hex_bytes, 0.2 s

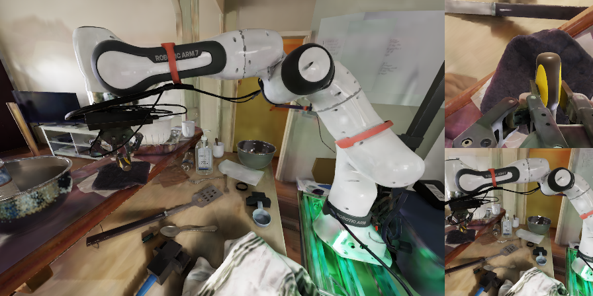R -312 234 429, -5 100 6, -75 0 -66, 27. Camera 473, 2 38 93, 100 -4 0

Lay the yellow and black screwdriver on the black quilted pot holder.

7FB800805800800800FFF
